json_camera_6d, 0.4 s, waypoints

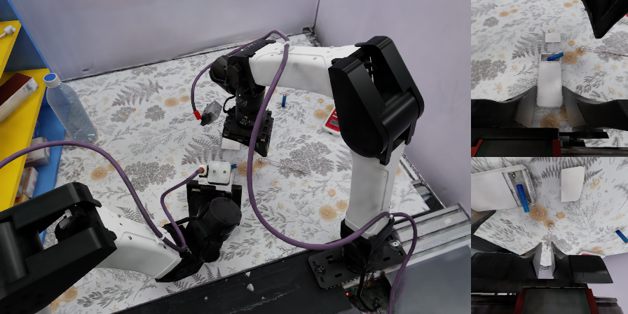R 62 -21 786, -1 57 82, 25 -79 56, 20. L -39 89 766, 10 -56 82, 99 8 -6, 54. Camera 702, 0 -57 -82
{"right": {"position": [0.062, -0.021, 0.786], "rotation": [-0.969, -0.209, 0.134, 0.248, -0.794, 0.555], "gripper": 0.020}, "left": {"position": [-0.039, 0.089, 0.766], "rotation": [0.034, -0.826, -0.562, 0.995, 0.083, -0.061], "gripper": 0.054}}

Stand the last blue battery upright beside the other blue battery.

{"right": {"position": [0.024, -0.011, 0.781], "rotation": [-0.931, -0.287, -0.225, 0.103, -0.798, 0.594], "gripper": 0.019}, "left": {"position": [-0.036, 0.088, 0.766], "rotation": [0.044, -0.834, -0.550, 0.993, 0.097, -0.068], "gripper": 0.040}}
